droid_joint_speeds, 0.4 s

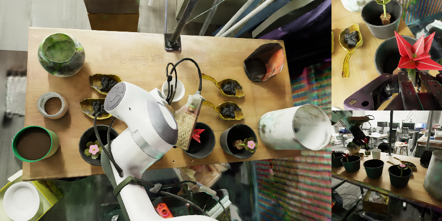R joints 30 8 -13 -118 -37 95 -38, 478 -12 183, -20 -71 -68, -94 33 -7, 7. Camera 444 211 842, 16 -21 -97, -2 -98 21

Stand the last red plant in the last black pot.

[0.00, -0.04, 0.01, -0.09, -0.06, 0.00, -0.09, 1.00]
